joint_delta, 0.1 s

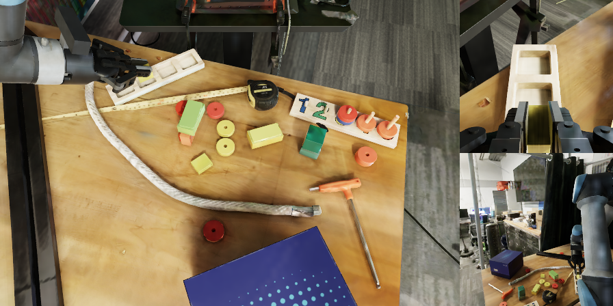R joints -235 -58 104 -80 -87 -178, 323 -201 55, -43 71 -56, 85 52 0, 14. Camera 774 -14 559, -45 0 -89, -1 100 0

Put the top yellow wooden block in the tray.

R493501502497501496486
